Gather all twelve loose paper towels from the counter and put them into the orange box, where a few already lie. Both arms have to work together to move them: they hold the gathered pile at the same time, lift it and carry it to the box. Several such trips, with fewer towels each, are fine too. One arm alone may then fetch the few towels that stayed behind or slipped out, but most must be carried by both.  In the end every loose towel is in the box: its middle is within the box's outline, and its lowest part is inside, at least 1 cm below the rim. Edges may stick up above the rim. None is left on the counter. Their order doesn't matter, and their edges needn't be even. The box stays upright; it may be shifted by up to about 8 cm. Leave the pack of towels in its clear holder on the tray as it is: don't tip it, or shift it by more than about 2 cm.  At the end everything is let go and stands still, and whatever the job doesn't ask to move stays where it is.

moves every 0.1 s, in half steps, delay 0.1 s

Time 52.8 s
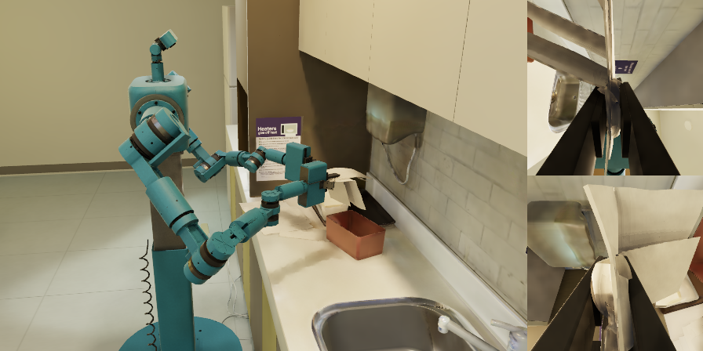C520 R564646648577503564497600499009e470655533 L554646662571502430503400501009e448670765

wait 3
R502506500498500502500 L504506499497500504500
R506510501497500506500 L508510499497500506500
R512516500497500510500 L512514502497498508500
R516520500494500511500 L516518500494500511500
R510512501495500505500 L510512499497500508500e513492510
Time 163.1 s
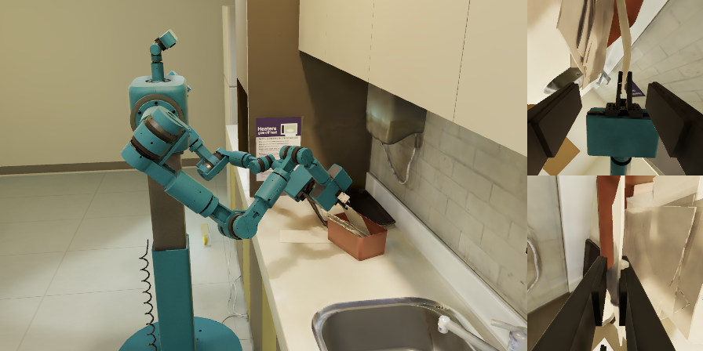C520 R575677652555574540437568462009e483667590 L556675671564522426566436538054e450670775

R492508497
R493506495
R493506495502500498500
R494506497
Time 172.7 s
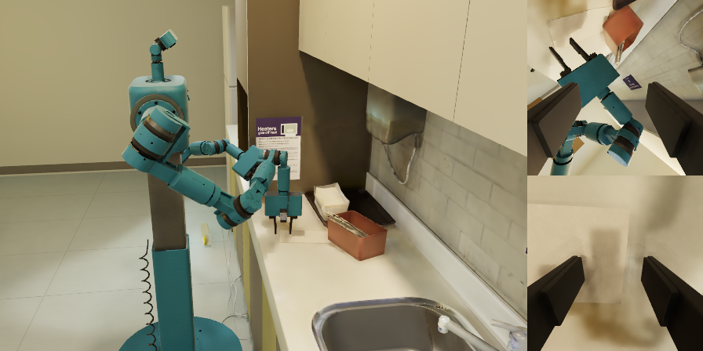C520 R519717679500600500400500500050e487658614 L505674725564523427567436538054e399678825

R500504502
R500504502e513488494
R500504502e515486492
R502504498
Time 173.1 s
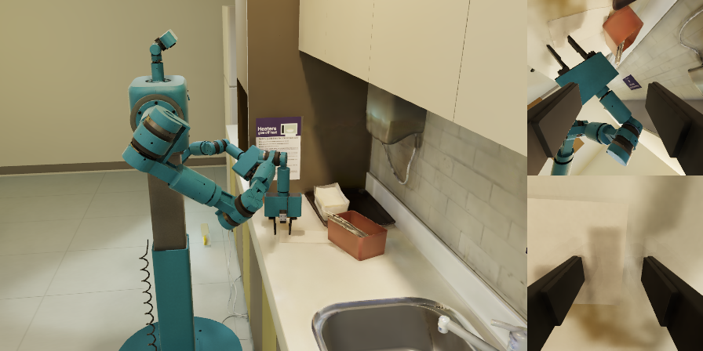C520 R519718679500600500400500500050e488657613 L505674725564523427567436538054e399678825

R500504500
R500504502
R500506502
R500504502
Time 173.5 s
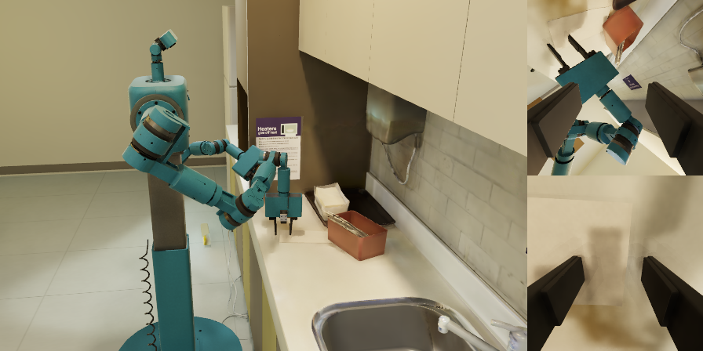C520 R519718680500600500400500500050e488656613 L505674725564523427567436538054e399678825

R498504502e511488496
R500504502e513488496
R502504498
R500502502
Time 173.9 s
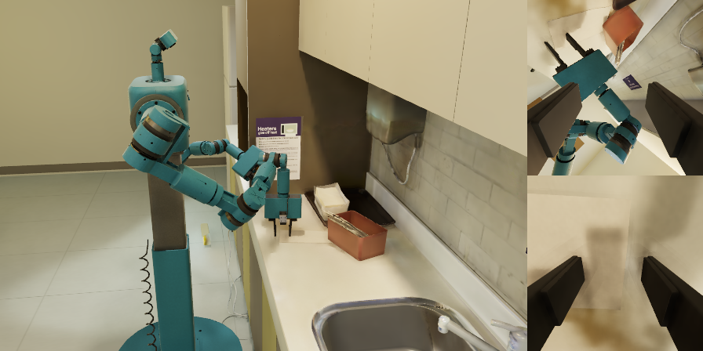C520 R519720680500600500400500500050e489655613 L505674725564523427567436538054e399678825

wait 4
R500502500
R500508500
R500510500
R500508500
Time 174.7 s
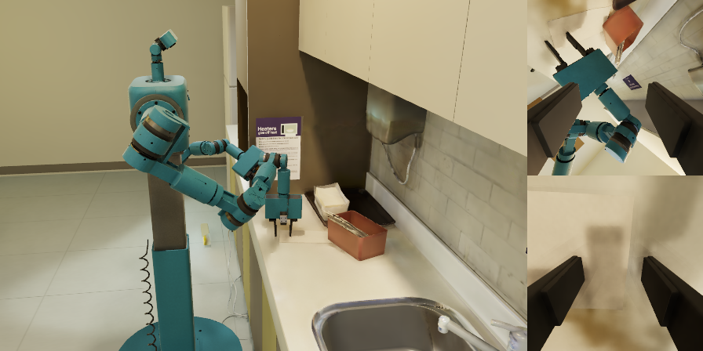C520 R519720680500600500400500500050e489655613 L505674725564523427567436538054e399678825

R500506500
R500506500
hold
R498500500
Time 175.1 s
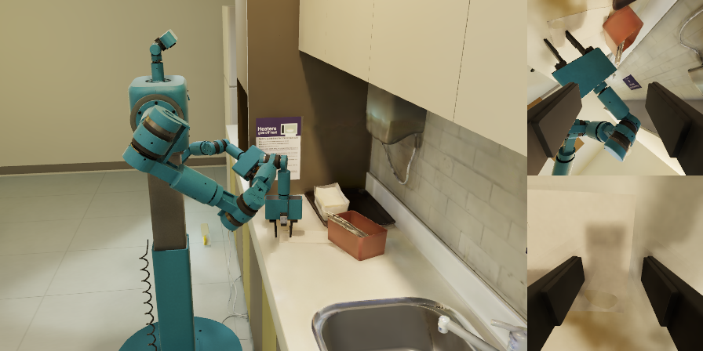C520 R519721680500600500400500501050e489655613 L505674725564523427567436538054e399678825

R498500500
R500500500500500500482
R500500500500500500482
R500500500500500500492
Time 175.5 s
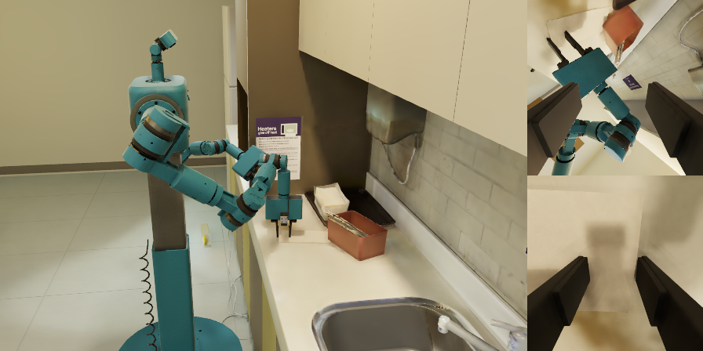C520 R520721680501600500400501501034e489655613 L505674725564523427567436538054e399678825

hold
hold
hold
R500500500500500500481
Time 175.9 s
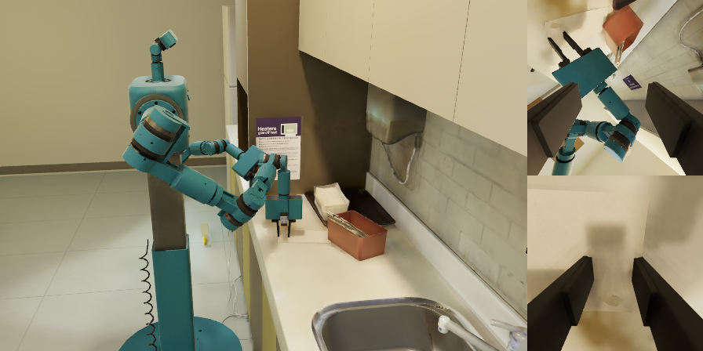C520 R520721680501600500400501501033e489655613 L505674725564523427567436538054e399678825

R500500500500500500481
R500500500500500500492
hold
hold
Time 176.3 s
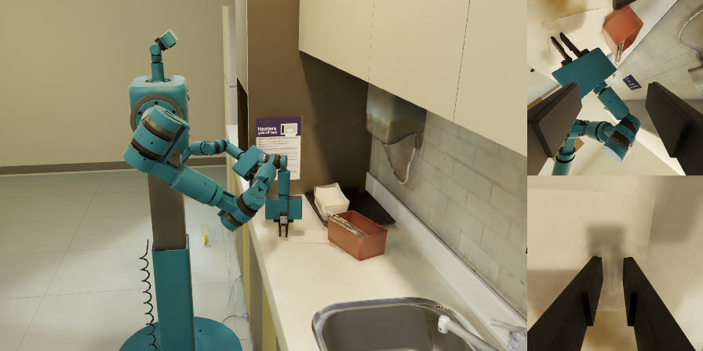C520 R519721681501600500400501501017e489655613 L505674725564523427567436538054e399678825

hold
R500500500500500500483
R500500500500500500483
R500500500498500500492
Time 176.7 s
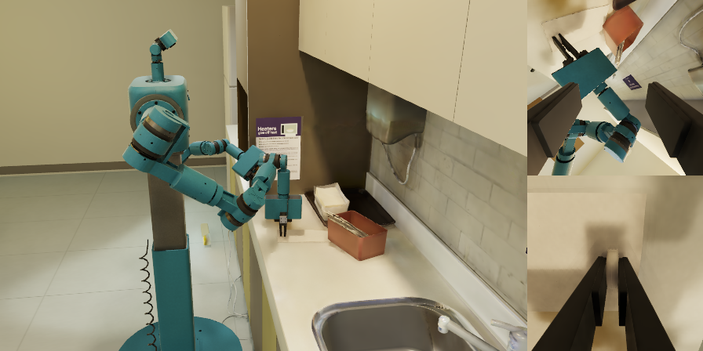C520 R519721681500600501400500501008e489655613 L505674725564523427567436538054e399678825

R500498498498500500492
R500500500500500500492
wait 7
R500502500
R500500500
R500500500
hold
hold
hold
hold
hold
hold
R500490500
R502480500
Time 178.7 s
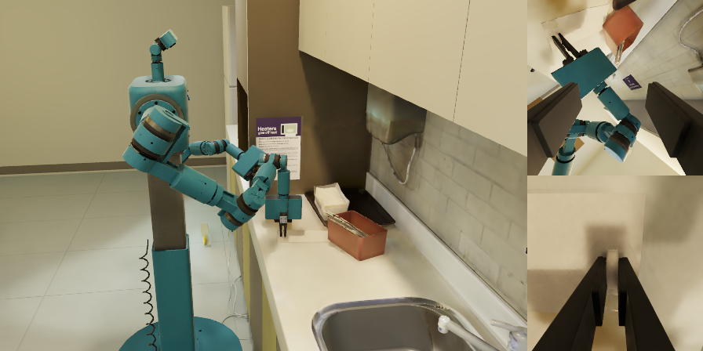C520 R519721680500600500400500501008e490655613 L505674725564523427567436538054e399678825

R504466501
R504456501
R504452503
R504452503
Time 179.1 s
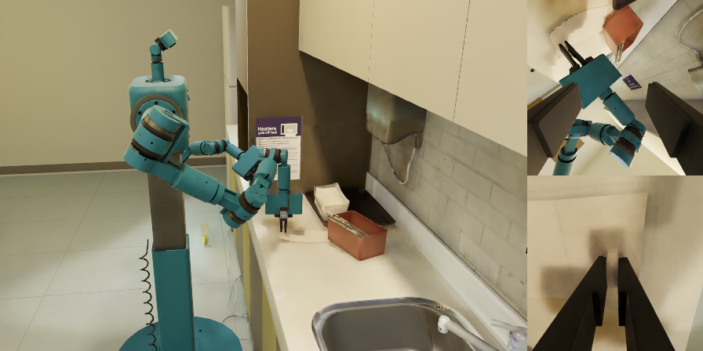C520 R519713680500600499400500500008e492652613 L505674725564523427567436538054e399678825

R506452503
R510452503
R513442506501492492492
R517430509502486486492
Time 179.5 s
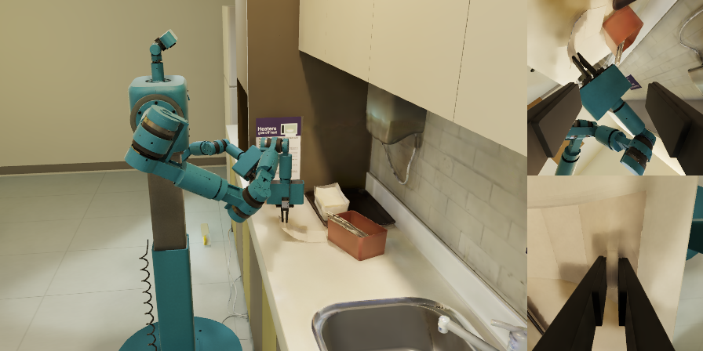C520 R521701680502600499400502498008e495647614 L505674725564523427567436538054e399678825

R519428509502486484492
R521430509502486484492
R521430507502486486492
R521430507502486486492e508478513
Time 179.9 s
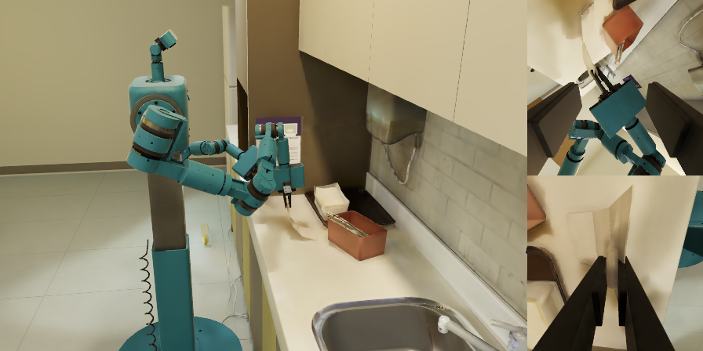C520 R525686682513599501402513488008e499641615 L505674725564523427567436538054e399678825

R523430509502484486492e506482515
R520430513504484486492
R525430510504486484492
R529432508504484484492
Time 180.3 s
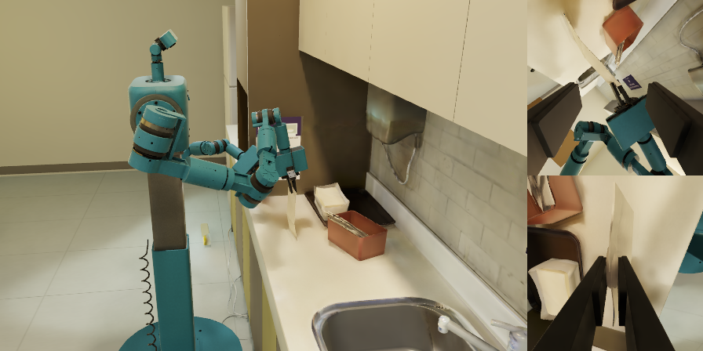C520 R530671684524597506406524476008e501636617 L505674725564523427567436538054e399678825

R531434507504484484492e507482505
R531434507506484485492e503488505
R531434511508482485492
R533436509507484483492
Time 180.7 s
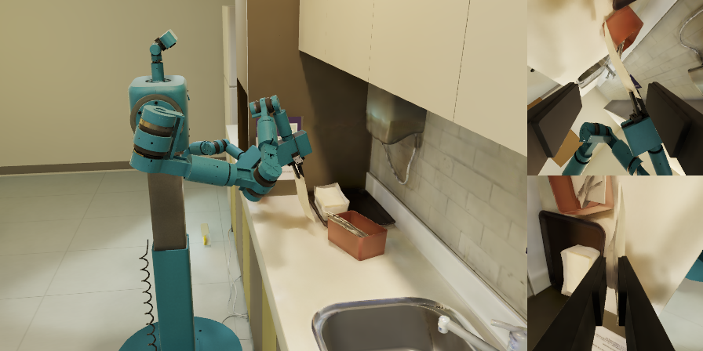C520 R536657686534593514414536465008e504631617 L505674725564523427567436538054e399678825

R535434507506484485492
R535434507506484485492e503490507
R520464503503492490492e497502508
R502494502
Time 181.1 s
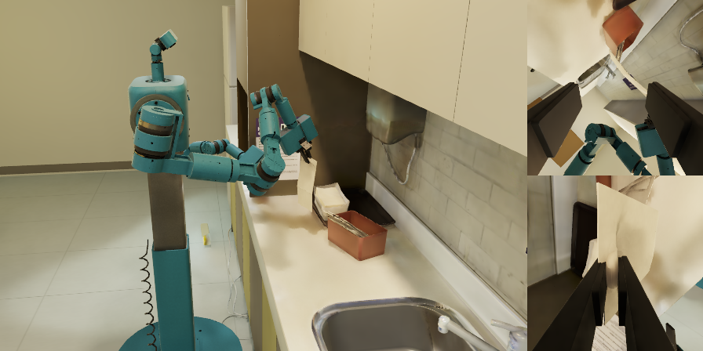C520 R544643687542588522422547458008e506627616 L505674725564523427567436538054e399678825

hold
hold
hold
hold
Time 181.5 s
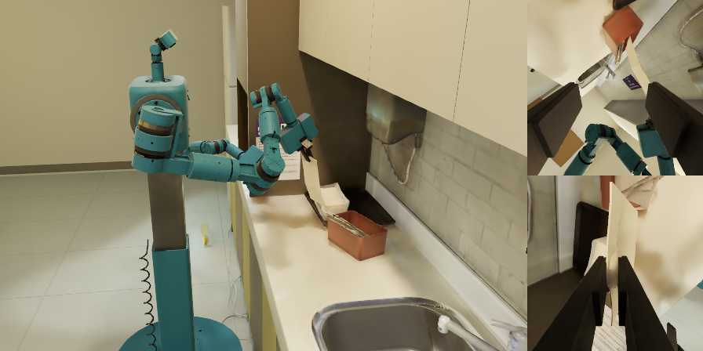C520 R544643687542588522422547458008e506627616 L505674725564523427567436538054e399678825

hold
hold
hold
hold
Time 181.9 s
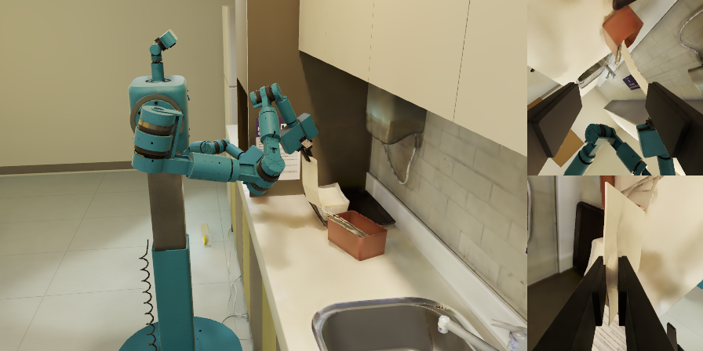C520 R544643687542588522422547458008e506627616 L505674725564523427567436538054e399678825

hold
hold
hold
hold
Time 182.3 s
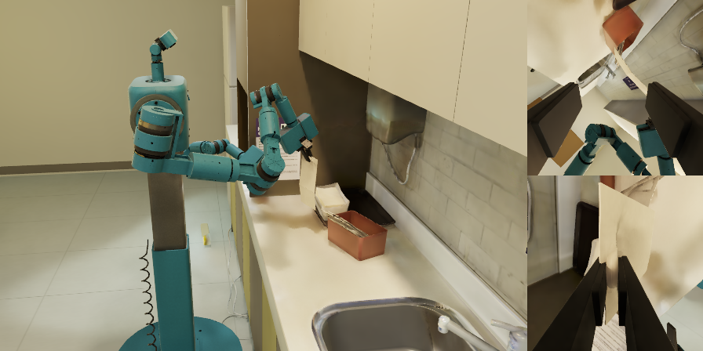C520 R544643687542588522422547458008e506627616 L505674725564523427567436538054e399678825

hold
hold
hold
hold
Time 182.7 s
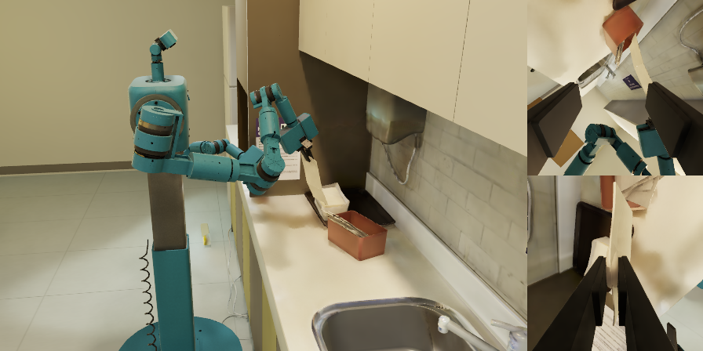C520 R544643687542588522422547458008e506627616 L505674725564523427567436538054e399678825

hold
hold
hold
hold
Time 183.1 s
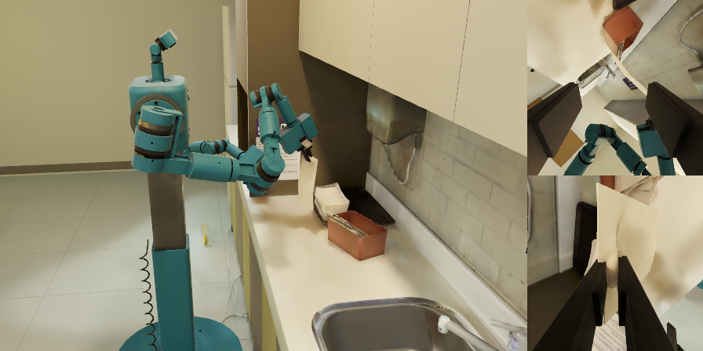C520 R544643687542588522422547458008e506627616 L505674725564523427567436538054e399678825

hold
hold
hold
hold
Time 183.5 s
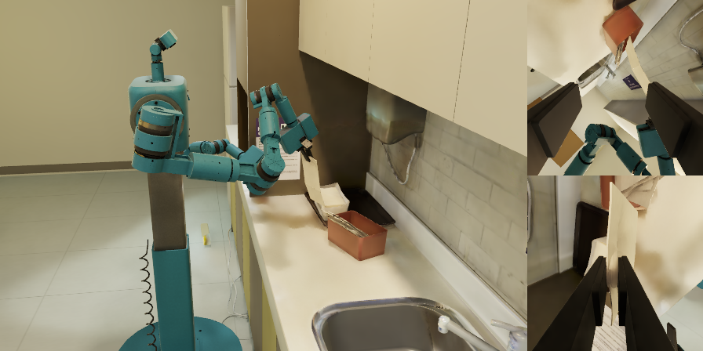C520 R544643687542588522422547458008e506627616 L505674725564523427567436538054e399678825

hold
hold
hold
hold
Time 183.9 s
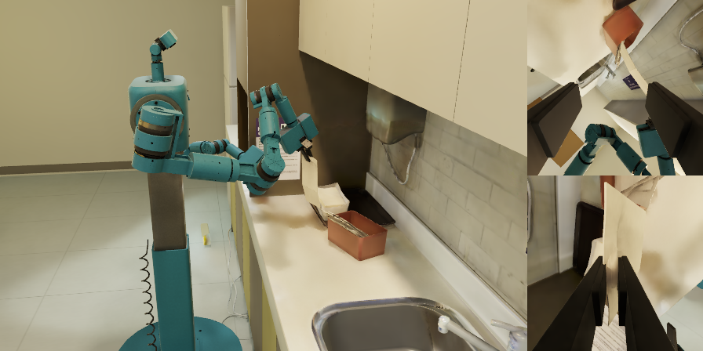C520 R544643687542588522422547458008e506627616 L505674725564523427567436538054e399678825

hold
hold
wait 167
R506498503
R509498505502500498492
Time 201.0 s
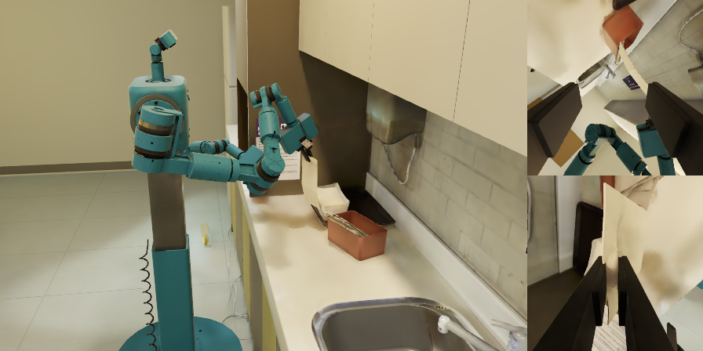C520 R544644687542588521422547458008e505627616 L505674725564523427567436538054e399678825

R517496509503500496492
R523496511501498496492
R523496511503498496492e494506513
R523496511503498496492
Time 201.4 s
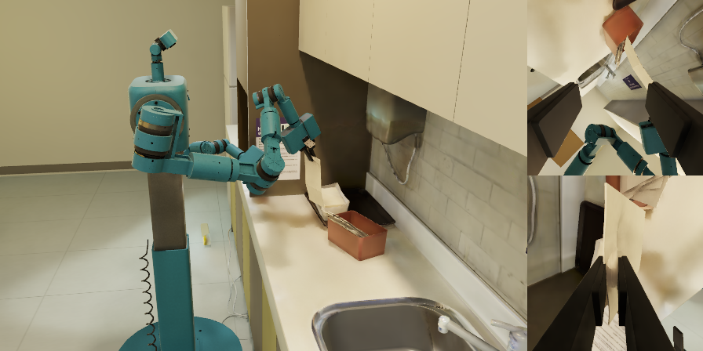C520 R548643690545586523424550458008e505627617 L505674725564523427567436538054e399678825

R520496513503498496492
R523494511
R523496509503500496492
R523496511503500494492
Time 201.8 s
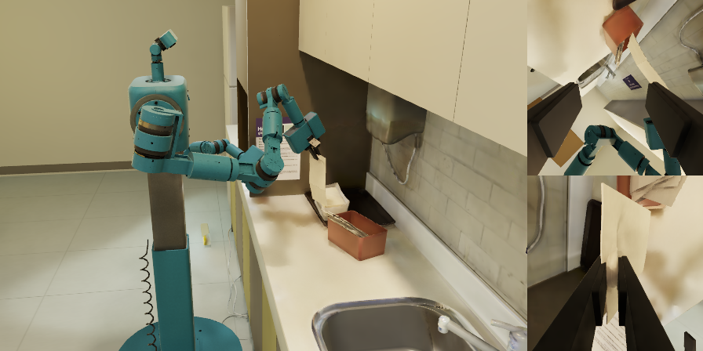C520 R553642692546585526426553459008e505627618 L505674725564523427567436538054e399678825

R525498510503498494492
R525496508
R526498504503500494492
R526498500503498494492
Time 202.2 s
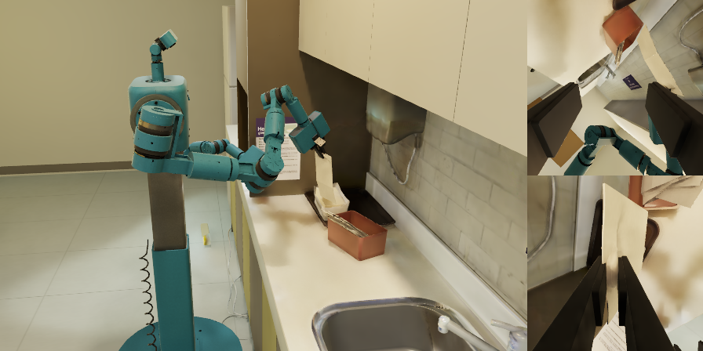C520 R559641694550582528428557460008e505627618 L505674725564523427567436538054e399678825

R525498498501498496492
R525500492
R524502487
R522502485502500498492e499512494
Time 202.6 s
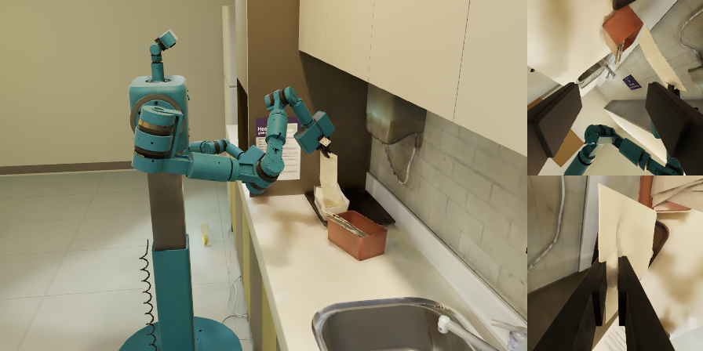C520 R564642693551581529430558459008e505627617 L505674725564523427567436538054e399678825

R521502483e497514493
R519504483
R517504480
R515504478
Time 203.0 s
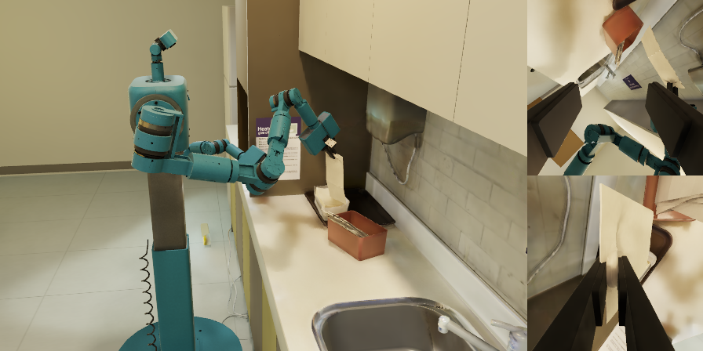C520 R568641689552580529431560459008e505629614 L505674725564523427567436538054e399678825

R515506478
R517506478
R517504478
R515504478e497516493
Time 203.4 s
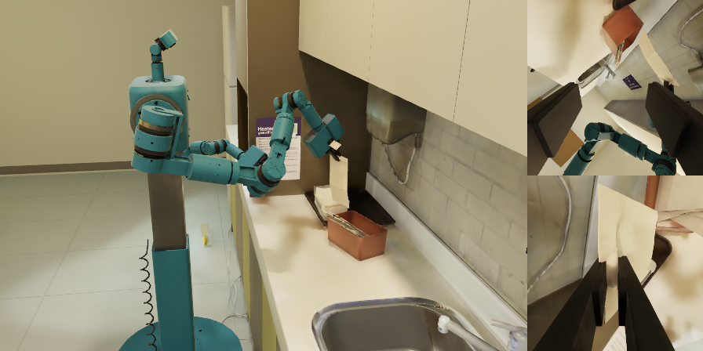C520 R572642685552580529431560459008e506630611 L505674725564523427567436538054e399678825

R515504478500500498492e495518493
R515506478
R515506478
R515504478
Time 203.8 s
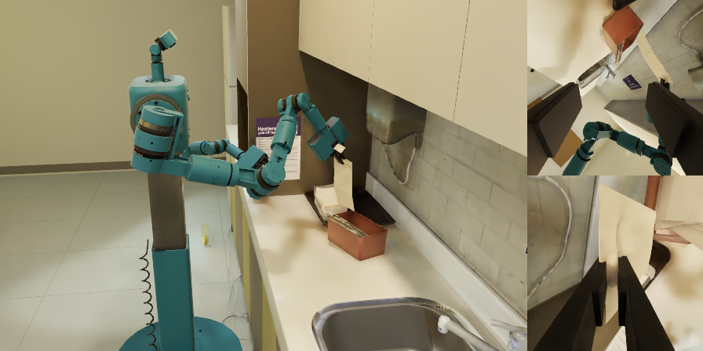C520 R575643680553580529431560459008e506632609 L505674725564523427567436538054e399678825

R515504478
R515504478500500498492
R515504478e495514493
R517506478e494514497
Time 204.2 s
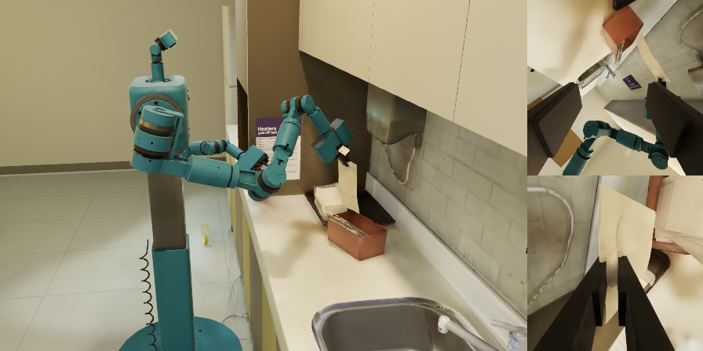C520 R579644675553579530432561459008e506633606 L505674725564523427567436538054e399678825

R517506480
R515506478
R515506478
R515508478502500498492
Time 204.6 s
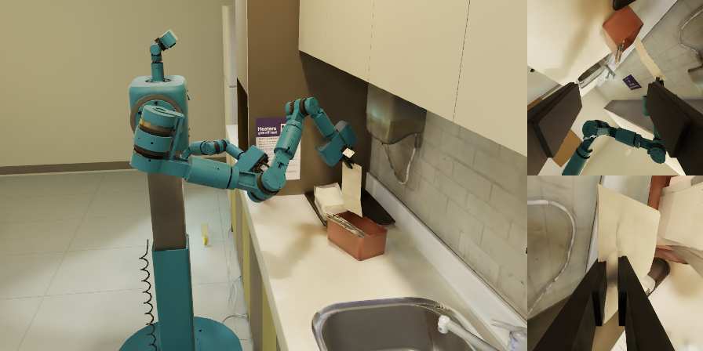C520 R582645671553579530432561459008e506634604 L505674725564523427567436538054e399678825

R515512480
R515516480e494514497
R513516482e494514501
R511516483
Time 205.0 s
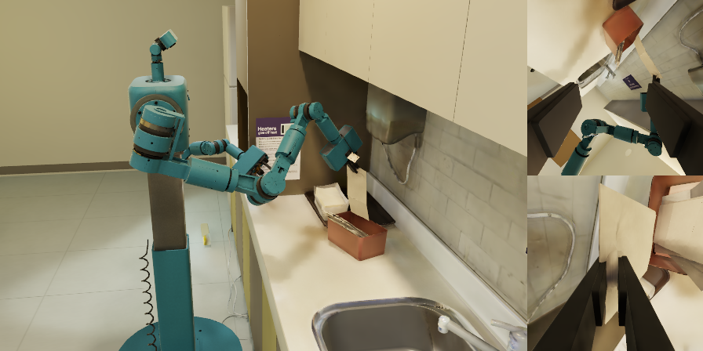C520 R585648666554578531432562460008e505637601 L505674725564523427567436538054e399678825

R512518484
R512518484
R512520486
R514520490
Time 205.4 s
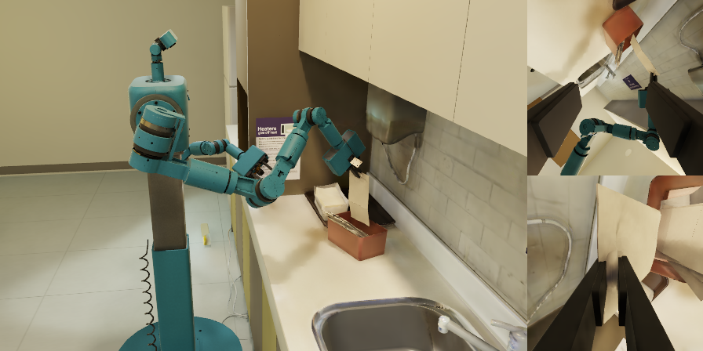C520 R588652664554578531433562460008e504639600 L505674725564523427567436538054e399678825

R515522496e495508509
R516520500e494506513
R515520506
R517518509
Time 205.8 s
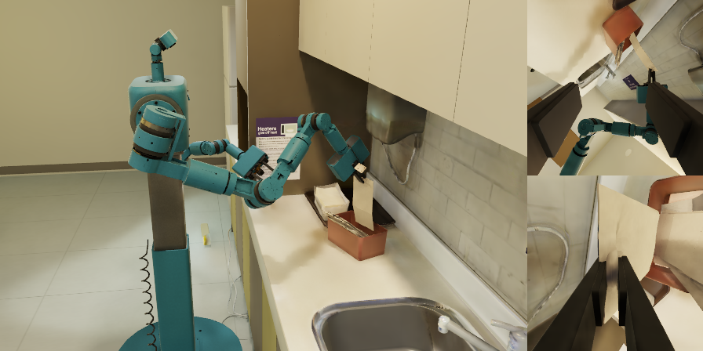C520 R592656663554578531432562461008e504640600 L505674725564523427567436538054e399678825

R509510505
R507508505
R511512508
R509512505
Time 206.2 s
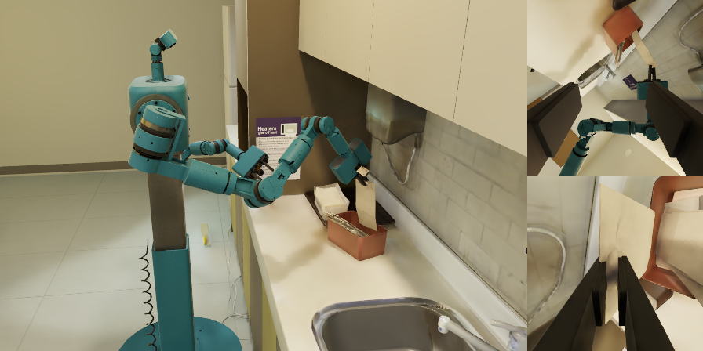C520 R594660664553579531432562461008e503640602 L505674725564523427567436538054e399678825

R509510505
R509510505
R507510505
R508508503
